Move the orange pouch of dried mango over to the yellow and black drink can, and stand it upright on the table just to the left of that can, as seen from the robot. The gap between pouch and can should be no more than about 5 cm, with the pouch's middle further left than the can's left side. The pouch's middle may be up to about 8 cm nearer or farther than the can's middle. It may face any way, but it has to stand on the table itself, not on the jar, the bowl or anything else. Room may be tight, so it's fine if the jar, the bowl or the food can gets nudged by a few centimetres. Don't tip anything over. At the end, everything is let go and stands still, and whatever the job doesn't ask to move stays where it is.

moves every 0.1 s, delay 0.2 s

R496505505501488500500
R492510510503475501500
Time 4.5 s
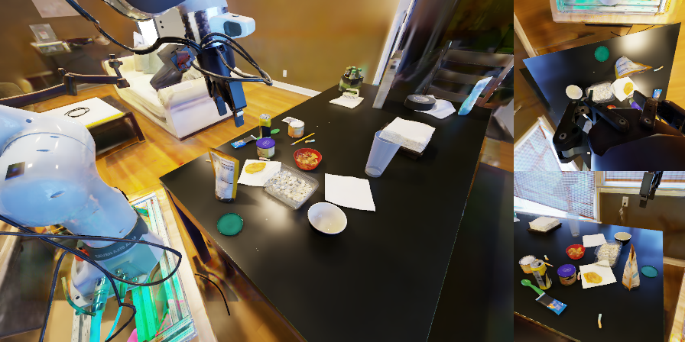C541 R481559364511599498446507584089e375478298

R488515515505465501500
R487518517506461502500
R486519518507459502500
R485518518507458501500
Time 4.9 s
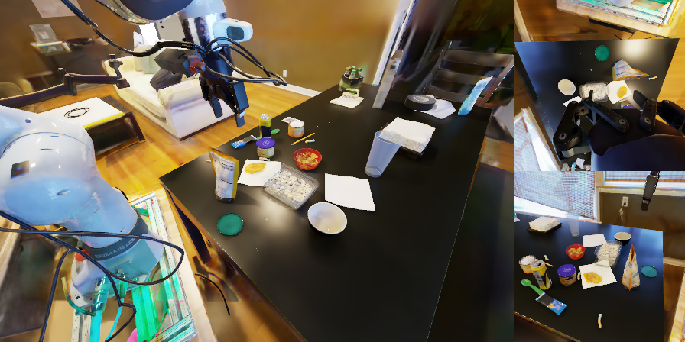C541 R479562366509600501429506570089e377478295

R486518519508458501500
R485518519508458501500
R486519519508458502500
R486519519508458502500
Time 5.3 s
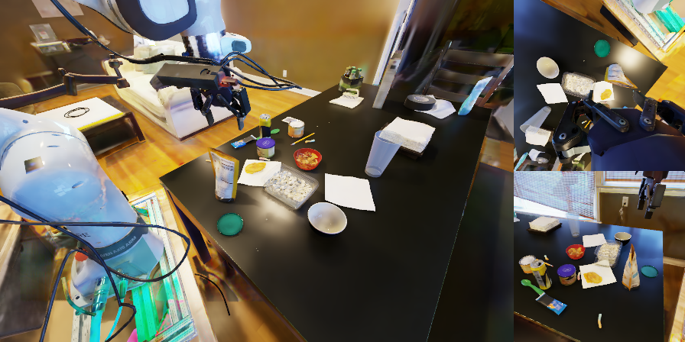C541 R475568371505599509406502535089e382478289

R487520519508458502500
R488521519508458502500
R489521518507458502500
R489522518507458502500
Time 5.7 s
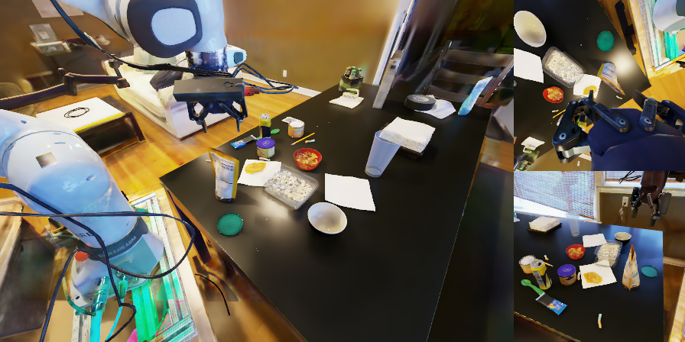C541 R471573375497599515400498492089e389477285

R490522518507458502500
R491522518508458502500
R492522517507465502500
R494520516506472501500
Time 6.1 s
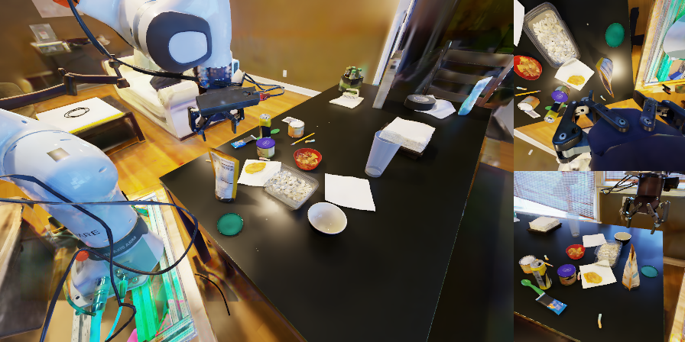C541 R467580379488598517413498451089e398476285

R497513513504482500500
R500507510503490500500
R502501508503495500500
R503498506503498500500
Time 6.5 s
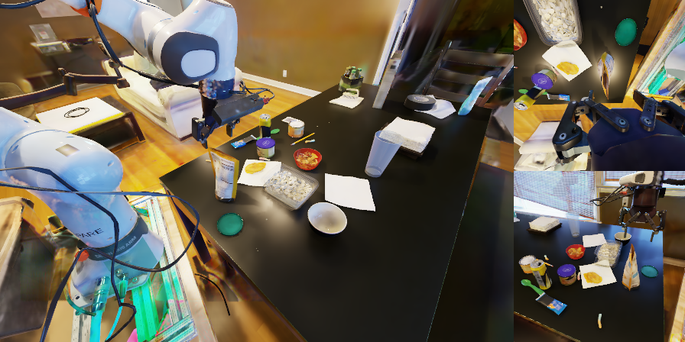C541 R465586382482597516429498430089e405474287

R504497506503499500500
R503497506503499500500
R502498505
R501499504
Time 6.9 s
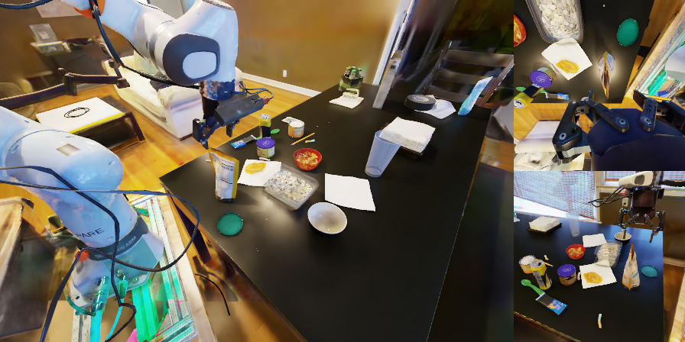C541 R465586382482597516431499428089e406474288

R500500502
hold
hold
hold
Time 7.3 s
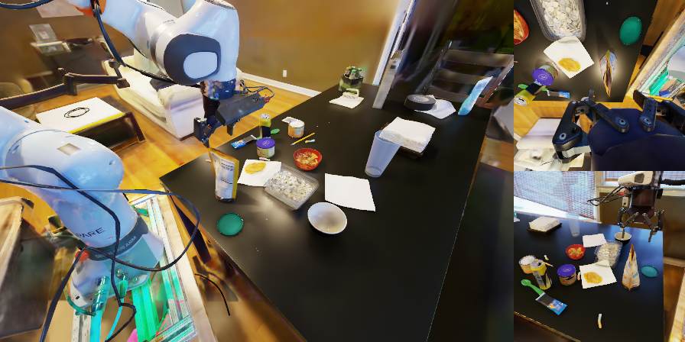C541 R465586383482597518431500427089e407474288

R500515502500500500495
R500529505500499500495
R499537505
R496539503499499501487
R496535501498500500487
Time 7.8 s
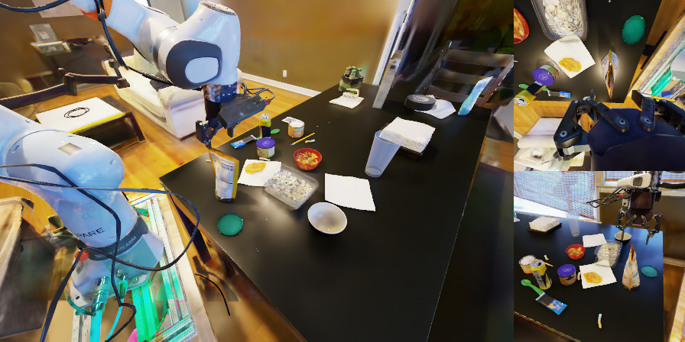C541 R466589385482596519431501427084e409473290

R496529501499500500490
R496523500
R496519500
R496514499
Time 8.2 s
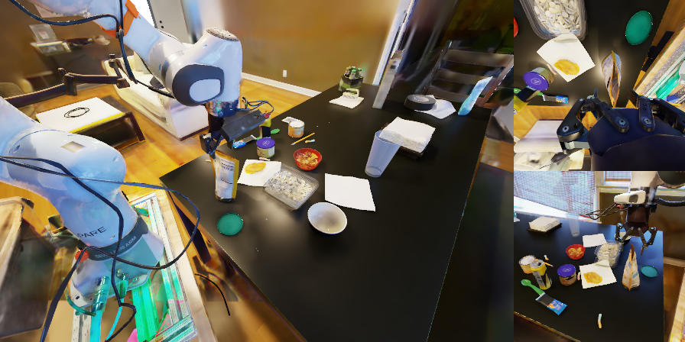C541 R465599386481597518431500427070e413471298

R495512499500500500492
R495511499500500500492
R495511499500500500494
R495511499
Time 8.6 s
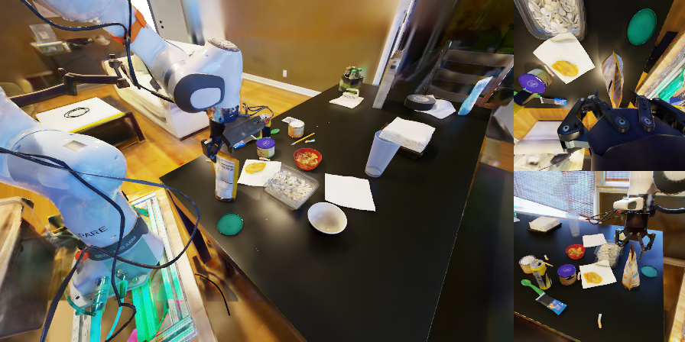C541 R465603386482597517431500427065e415470302

R495509499501500500460
R495507499501499501460
R495505498501499501460
R496503498500500500460
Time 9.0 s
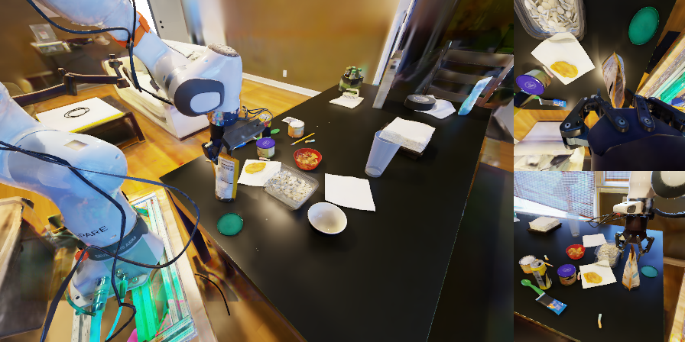C541 R465605386482597517431500427053e416470304

R496502499500500500463
R496501499500500500473
R496501499500500500479
R496501499500500500479
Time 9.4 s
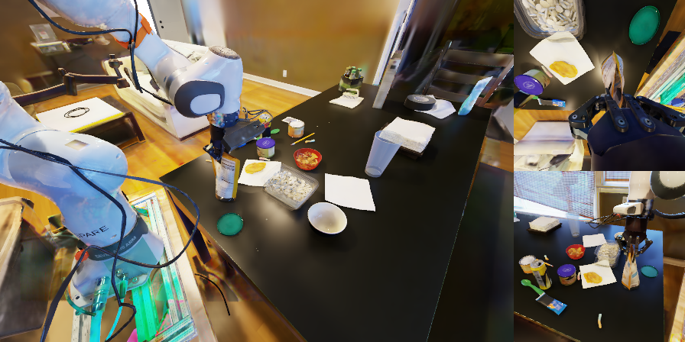C541 R465606386481597517432500427022e417470304

R496501499500500500479
R496501499
R496501499
R497501499
R497501499
R497501499
R497501498
R498501498
R498501498
R498501498
R499501498
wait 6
R500489505
R501478511
R503462525500503500490
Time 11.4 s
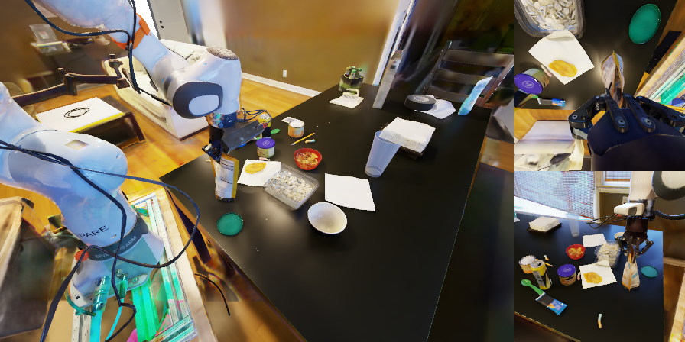C541 R464606386481597518432500427022e417470304

R509446539501506500490
R515438559501512499490
R517437572502517499490
R515449584501520500490
